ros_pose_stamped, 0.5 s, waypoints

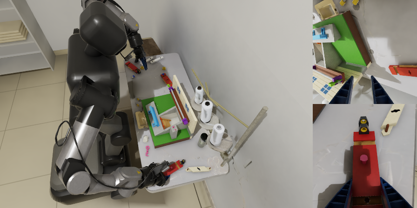R 238 -384 17, 68 21 -71, 30 -95 0, 42. L 268 287 191, 18 -60 -78, 30 79 -54, 26. Camera 115 -677 1085, 14 58 -80, 97 -23 0
right_pose: {position: {x: 0.2380, y: -0.3840, z: 0.0167}, orientation: {x: -0.913, y: -0.138, z: -0.379, w: 0.060}}
right_gripper: {position: 0.0417}
left_pose: {position: {x: 0.2684, y: 0.2873, z: 0.1910}, orientation: {x: 0.119, y: 0.935, z: -0.305, w: 0.134}}
left_gripper: {position: 0.0262}

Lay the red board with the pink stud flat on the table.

right_pose: {position: {x: 0.2718, y: -0.3113, z: 0.1453}, orientation: {x: -0.885, y: -0.218, z: -0.390, w: 0.133}}
right_gripper: {position: 0.0000}
left_pose: {position: {x: 0.2684, y: 0.2871, z: 0.1913}, orientation: {x: 0.119, y: 0.935, z: -0.306, w: 0.134}}
left_gripper: {position: 0.0259}
